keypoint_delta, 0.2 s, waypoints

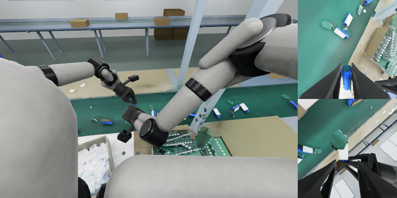R -82 424 323, -39 57 72, -75 -66 12, 42. L -79 443 410, 56 83 -1, 56 -39 -73, 19. Base. Camera 612, 0 72 70, 100 0 0

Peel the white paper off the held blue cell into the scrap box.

R502501499497499501503505500 L500500500489507514510492487 B500500500
